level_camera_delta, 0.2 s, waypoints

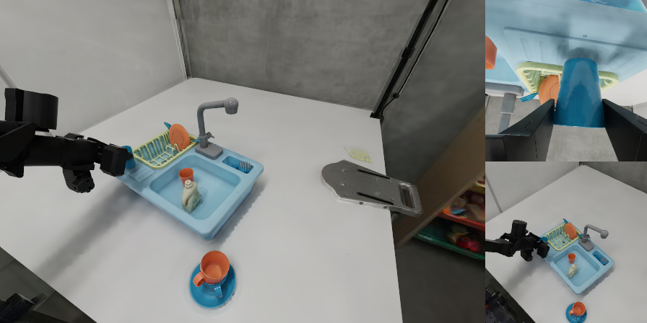R -308 329 404, 38 61 69, -90 8 43, 36. Camera 485, 1 66 76, 100 -1 0

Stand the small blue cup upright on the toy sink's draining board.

R500502501500501500494
